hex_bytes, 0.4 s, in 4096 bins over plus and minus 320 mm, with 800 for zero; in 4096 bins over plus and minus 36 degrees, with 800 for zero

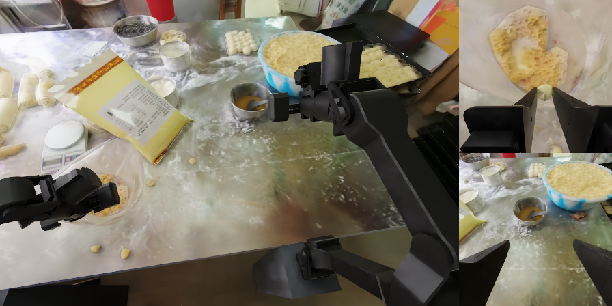R 172 369 398, -13 64 76, 99 2 15, 86. L -392 586 198, -5 94 34, 93 -8 36, 17. Camera 664, 0 84 55, 100 0 0

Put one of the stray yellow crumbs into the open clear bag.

8008008008008008000008057FD80D800800800F94
